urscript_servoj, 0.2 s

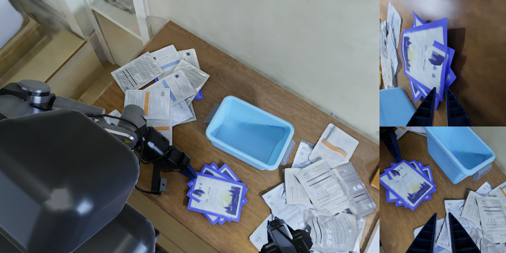R joints 53 -76 -30 -120 56 -37 -2, 275 -348 183, 50 50 -70, 84 -48 26, 18. L joints -34 35 -62 -100 -118 -35 18, 280 -81 28, 7 -74 -66, -32 61 -72, 14. Camera 100 -202 1041, 29 21 -93, 59 -81 0
servoj([0.9287, -1.3319, -0.5300, -2.0902, 0.9752, -0.6489, -0.0281]) # right
rq_move(210) # right
servoj([-0.6019, 0.6155, -1.0888, -1.7439, -2.0572, -0.6161, 0.3078]) # left
rq_move(219) # left

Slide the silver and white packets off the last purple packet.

rq_move(209) # right
servoj([-0.5741, 0.6789, -1.0761, -1.8328, -2.0769, -0.6249, 0.2738]) # left
rq_move(210) # left
